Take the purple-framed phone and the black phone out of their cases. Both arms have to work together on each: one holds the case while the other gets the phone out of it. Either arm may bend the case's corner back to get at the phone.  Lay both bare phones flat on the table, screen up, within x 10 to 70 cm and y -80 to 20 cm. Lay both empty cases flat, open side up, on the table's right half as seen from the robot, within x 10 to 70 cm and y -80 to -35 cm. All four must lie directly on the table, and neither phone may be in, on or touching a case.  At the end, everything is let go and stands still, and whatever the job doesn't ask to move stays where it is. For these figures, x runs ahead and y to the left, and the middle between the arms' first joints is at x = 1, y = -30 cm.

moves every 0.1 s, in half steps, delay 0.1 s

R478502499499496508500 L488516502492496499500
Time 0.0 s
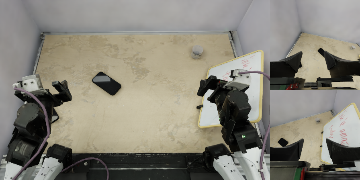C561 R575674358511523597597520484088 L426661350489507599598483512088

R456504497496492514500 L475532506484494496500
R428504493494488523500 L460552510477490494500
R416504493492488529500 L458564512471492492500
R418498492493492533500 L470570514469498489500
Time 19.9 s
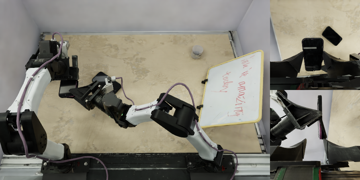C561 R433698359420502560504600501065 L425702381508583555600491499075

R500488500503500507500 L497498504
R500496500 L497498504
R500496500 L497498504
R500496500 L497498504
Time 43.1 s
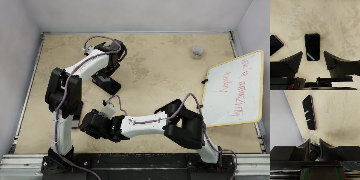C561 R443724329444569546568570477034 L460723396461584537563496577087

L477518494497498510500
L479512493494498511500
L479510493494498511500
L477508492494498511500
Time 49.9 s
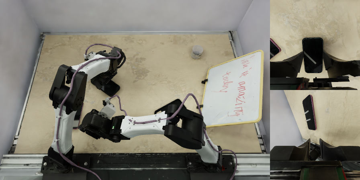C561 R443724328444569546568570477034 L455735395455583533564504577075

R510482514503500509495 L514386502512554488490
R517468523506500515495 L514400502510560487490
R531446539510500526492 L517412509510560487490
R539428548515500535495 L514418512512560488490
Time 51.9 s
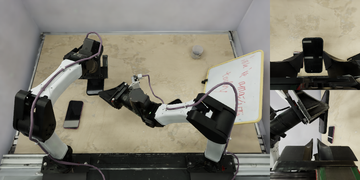C561 R463696359423517562517598494013 L454708385502587550600497502075

R520496503510488514500 L512450512514506490490
R518508503509490509500 L514450514514504490490
R516516502507492507500 L514450514516504490490
R516522500505492505500 L514448514516504488490
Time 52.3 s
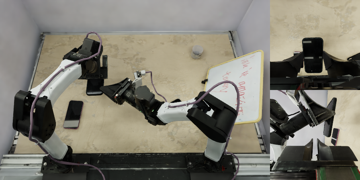C561 R465691361422507562508600499013 L454708385502587549600496501075

R516528500503492505500 L514450514516504490490
R514528500504492503500 L512458516513504492490
R512528498502492502500 L510472516509502493490
R509530493502492500500 L506486515507500497490
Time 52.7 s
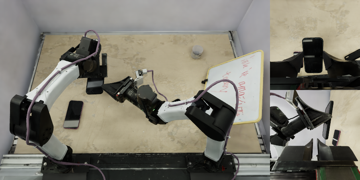C561 R466690363421503562505600501013 L455703385506585553600493499075

R508530489500492498500 L504492513
R508532489500492498500 L502496510
R508536489499492496500 L501498508
R508536489499492496500 L501500508
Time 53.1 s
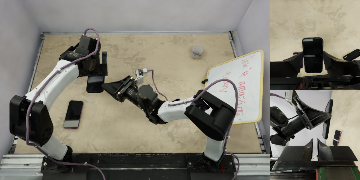C561 R466690363421501561504600503013 L455702386508584554600492499075

R505532491499494496500 L499504504
R503518494 L500504502
R501502496 L498504502
R500494500 L498504500
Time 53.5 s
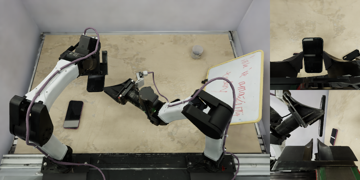C561 R467694362419504559506600501013 L456701387508583556600491499075

R500496502 L498504500
L498504500
L498504500
L498504500
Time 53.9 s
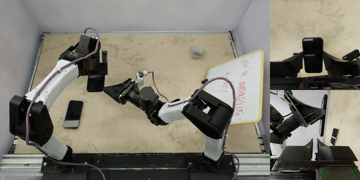C561 R467694362419503559505600502013 L456701387508583556600491499075

L500504500
L500504500
R493504503 L500504500
R489506504500502502500 L500504500
R487506506 L500504500
R483500508501502506500
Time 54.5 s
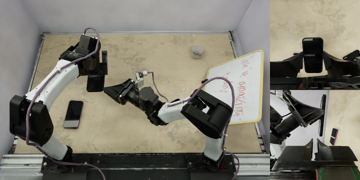C561 R467696362419504559506600501013 L455701387507583556600492499075

R478486509503504509500
R476476511502504512500
R478470511504504513500
R483466508504504513500
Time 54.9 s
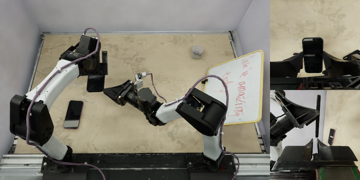C561 R466699363420505559507600500013 L455702387507583555600492499075

R486468502502504510500
R486468502502502510500
R486470500500502510500
R488470502501502508500
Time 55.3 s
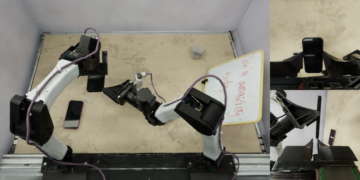C561 R465699364420504560506600501013 L455702387507583555600492499075

R490474500501502508500
R494484501
R498492500
R500496502
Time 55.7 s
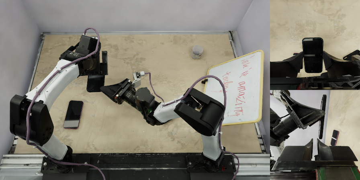C561 R463696364420501560503600502013 L455702387507583555600492499075

hold
R500498500500498500540
R500498500500498500540
R500500498500498500540
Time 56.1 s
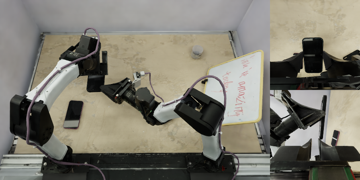C561 R463695364421500561501600502037 L455702387506583555600493500075

R500508498499498496526 L504500499
R502512498499500496522 L507498497
R502514498499500494511 L507498497
R502514498499500494500 L509498497
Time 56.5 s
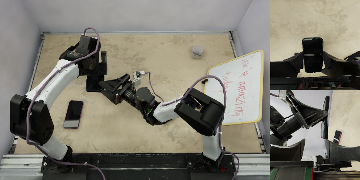C561 R463693364421498561500600503075 L454702387505583556600494501075

R502514498499500494500 L507500497
R502512498 L507500497
R502510500 L507498497
R502508500 L504498499
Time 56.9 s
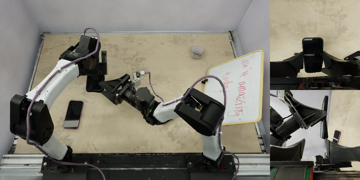C561 R463695364421500561501600502076 L454702387505583556600493500075

R502504498
hold
hold
hold
